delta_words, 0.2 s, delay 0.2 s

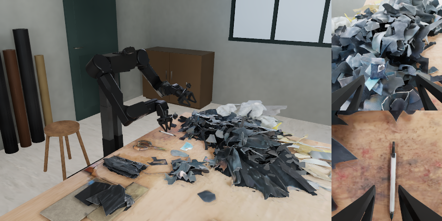R 13 806 1832, 24 96 -15, -56 1 -83, 36. L 186 654 1945, 72 50 -48, -56 1 -83, 82. Camera 835, 0 34 94, 100 0 0

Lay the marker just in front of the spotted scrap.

R left 7 down 18 near 6 cw 1 tipleft 1 open 1 L right 0 open 1
